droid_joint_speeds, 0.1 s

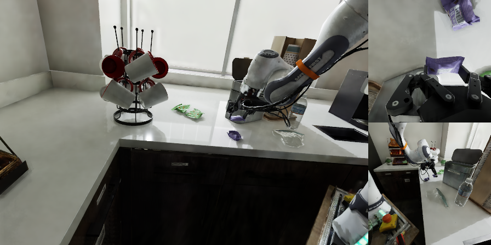R joints -2 3 -14 -140 -41 163 65, 542 -150 65, 31 -29 -91, 69 72 0, 71. Camera 164 656 389, 61 -68 -41, -70 -70 11

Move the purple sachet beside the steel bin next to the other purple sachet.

[0.01, -0.02, -0.01, 0.00, 0.01, -0.01, -0.01, 0.65]
